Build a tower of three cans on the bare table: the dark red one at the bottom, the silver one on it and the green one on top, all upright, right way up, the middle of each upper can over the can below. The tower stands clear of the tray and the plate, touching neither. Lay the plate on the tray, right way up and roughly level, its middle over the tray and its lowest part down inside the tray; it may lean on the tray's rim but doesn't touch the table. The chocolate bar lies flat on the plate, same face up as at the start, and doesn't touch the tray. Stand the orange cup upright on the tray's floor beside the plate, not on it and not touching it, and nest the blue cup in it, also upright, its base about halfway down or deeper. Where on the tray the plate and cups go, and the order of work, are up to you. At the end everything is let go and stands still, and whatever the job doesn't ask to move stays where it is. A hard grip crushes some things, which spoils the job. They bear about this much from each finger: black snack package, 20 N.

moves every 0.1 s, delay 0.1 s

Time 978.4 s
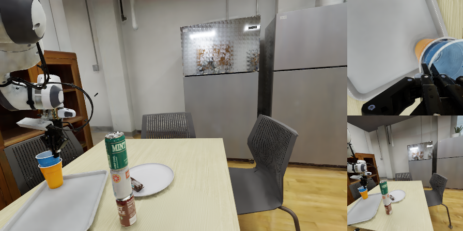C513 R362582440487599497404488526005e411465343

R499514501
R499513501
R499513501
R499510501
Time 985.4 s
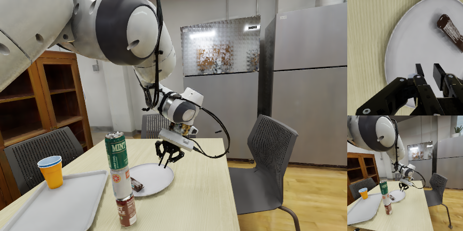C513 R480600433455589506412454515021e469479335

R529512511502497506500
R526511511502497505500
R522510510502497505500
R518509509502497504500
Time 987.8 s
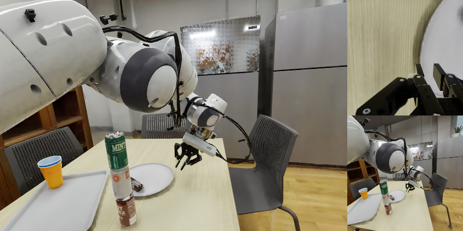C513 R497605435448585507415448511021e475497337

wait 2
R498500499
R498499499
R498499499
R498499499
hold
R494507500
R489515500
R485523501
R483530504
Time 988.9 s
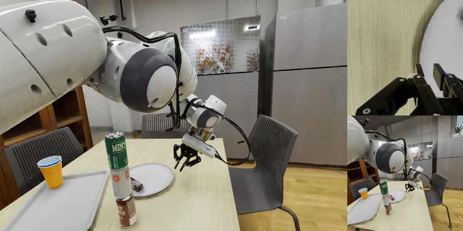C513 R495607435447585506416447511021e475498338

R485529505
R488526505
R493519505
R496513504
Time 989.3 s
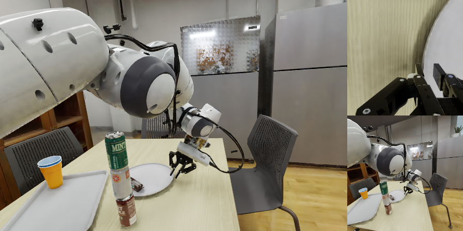C513 R490615435447585505416447511021e474500339

R498509504
R499507504
R499507504
R499507504
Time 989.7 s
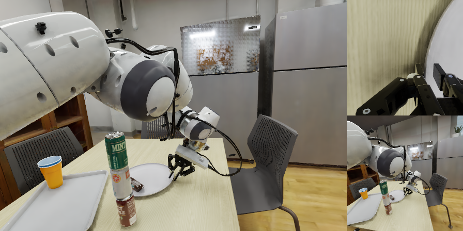C513 R488617435447585505416447511021e474502340

R499507505
R498507505
R499506505
R500505504
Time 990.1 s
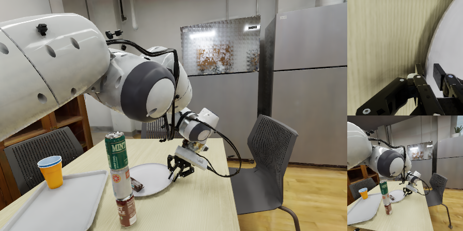C513 R488618435447585505416447511021e474502340

R500505504502501498479
R500505504502501498479
R500505503502501499481
R500503503501501499491
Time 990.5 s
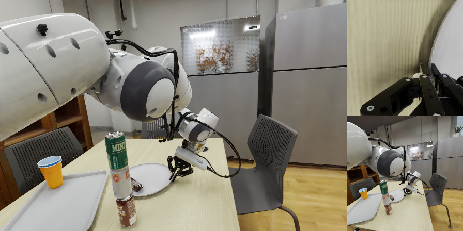C513 R488619435448585506416447511008e474502340

R501503503501500499492
R501503503501500499492
R501503503501500499492
R501503502
R500503502
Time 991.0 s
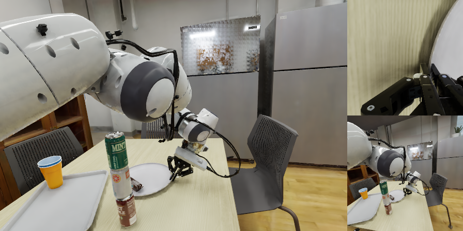C513 R488619436448585506416447511007e474502340

R500503501
R500503500
R500498500
R500494500
R500484500
R500474500
R500462498
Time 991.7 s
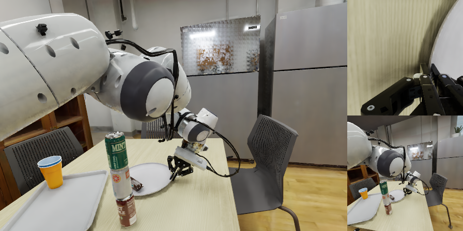C513 R488618437449586507415448511007e473501340

R499451497
R497456495
R496464493498500502492
R494474491497501503492
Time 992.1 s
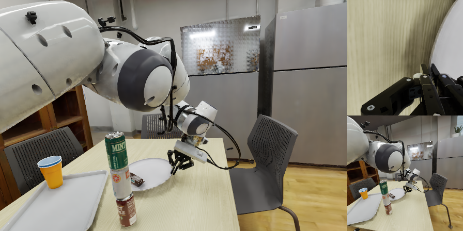C513 R489611438451587509414450509007e473497339

R494481490497501504492
R495484491497501504492
R496484492497501504492
R496484493497501503492
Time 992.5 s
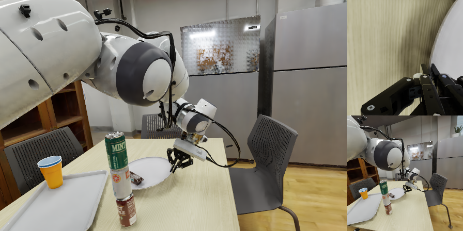C513 R489610437451587508414450510007e473495339

R496486495498501503492
R497491497
R497497499
R499502500
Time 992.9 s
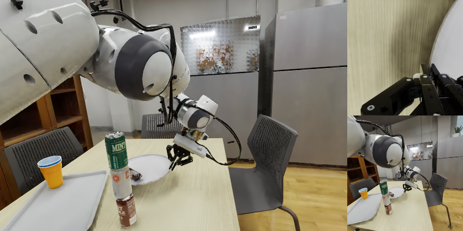C513 R488605436448585507415448511007e473492338

R499504501
R500503502
R501502502
R502502503
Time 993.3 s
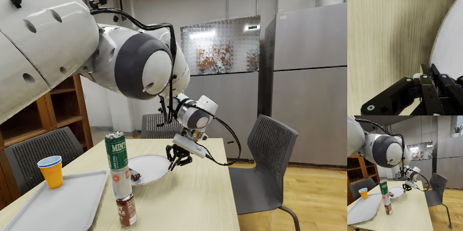C513 R487605435448585506416447512007e473492338

R502502503
R502502503
R502502503
R502502503
R496502502501499499492
R490501501501497499492
R476500500501494499492
R465500497501491499492
R456499494500487499492
R452498490500484498492
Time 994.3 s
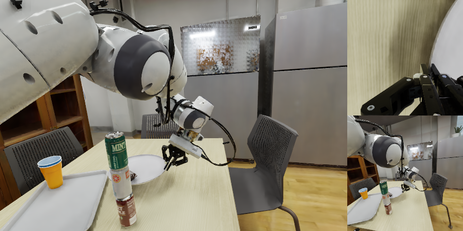C513 R481606437446584505416446508007e472492338

R454496487501483497492
R455494485501481496492
R457494484501480496492
R457494483501479496493
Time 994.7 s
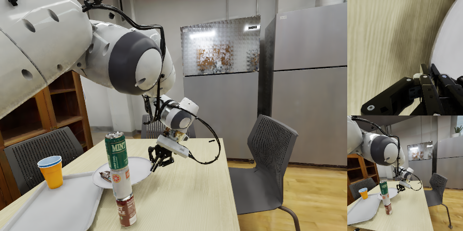C513 R464605436445583496417445495007e467489341

R456494483501479496492
R456494482501478497492
R460494483500479497493
R460494482500478497492
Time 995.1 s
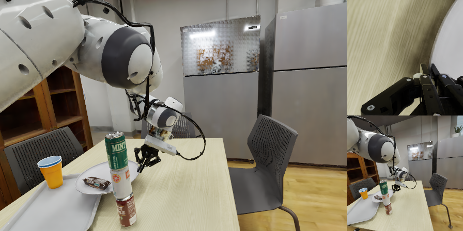C513 R451605435447584488418445481007e463486343

R460493482500477497492
R463493482500478497493
R462493483500478497492
R461494483500478498493
